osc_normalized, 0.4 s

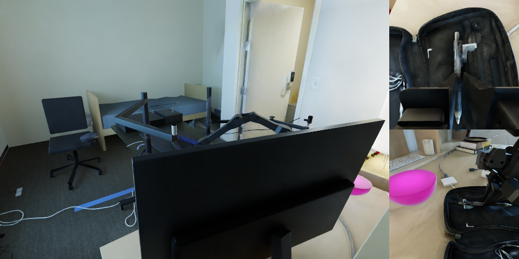R 457 348 35, 34 28 -90, 40 -91 -13, 9. Camera 876 -667 603, -76 55 -33, 59 81 0

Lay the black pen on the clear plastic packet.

[-0.002, -0.006, -0.064, 0.001, 0.008, 0.130, 0.89]
